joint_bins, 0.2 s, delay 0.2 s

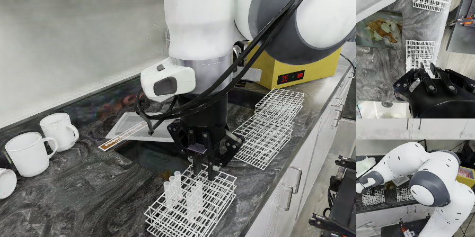R joints 32 7 19 -127 -3 133 -51, 335 419 112, 0 -2 -100, -97 -23 0, 27. Camera 105 671 414, 66 -57 -49, -68 -73 -7

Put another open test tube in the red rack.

128 128 128 128 128 128 128 77
